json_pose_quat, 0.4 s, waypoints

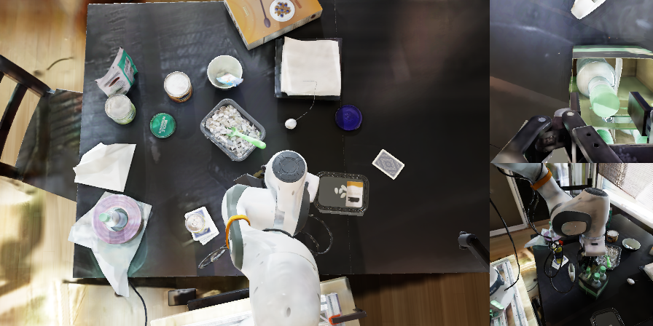R 402 -137 172, -3 1 -100, 95 30 -2, 48. Camera 283 -24 1352, 18 -4 -98, -20 -98 0
{"arm": {"position": [0.402, -0.137, 0.172], "rotation": [0.014, -0.592, -0.806, 0.004], "gripper": 0.048}}

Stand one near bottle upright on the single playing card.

{"arm": {"position": [0.405, -0.138, 0.156], "rotation": [0.001, -0.592, -0.806, 0.000]}}
